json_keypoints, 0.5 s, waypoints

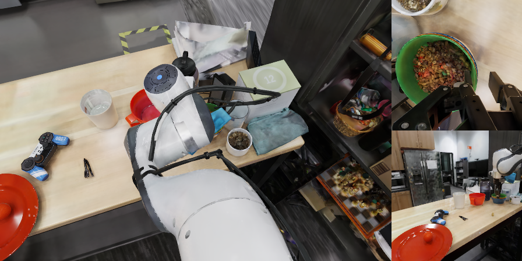R 438 -69 74, 10 -23 -97, -36 90 -25, 29. Camera 96 49 773, 43 -16 -89, -33 -94 1
{"arm": {"points": [425.9, -41.4, 190.4, 446.8, -90.9, 80.3, 429.4, -47.1, 68.1]}}

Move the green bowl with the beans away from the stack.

{"arm": {"points": [433.2, -42.4, 189.2, 454.9, -92.4, 79.5, 436.2, -48.7, 66.9]}}
